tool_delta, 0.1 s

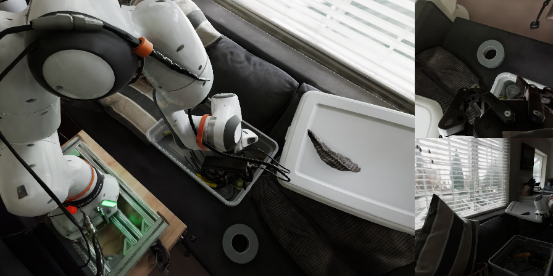R 104 800 215, 15 83 -54, -91 33 25, 67. Camera 1119, 0 89 45, 100 0 0

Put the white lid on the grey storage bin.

R458490475525489507494
